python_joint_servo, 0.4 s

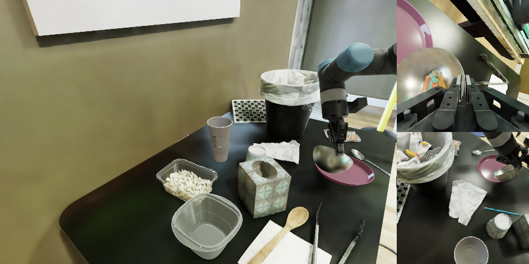R joints -227 -73 116 -94 -88 101, 327 -143 146, -41 49 -77, -37 68 63, 6. Camera 207 598 553, 63 -62 -47, -71 -70 -4
arm.servo_j([-3.963, -1.277, 2.032, -1.633, -1.539, 1.768])
arm.gripper.move(0.006)

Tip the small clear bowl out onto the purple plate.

arm.servo_j([-4.170, -0.900, 1.703, -1.123, -1.423, 1.296])
arm.gripper.move(0.000)
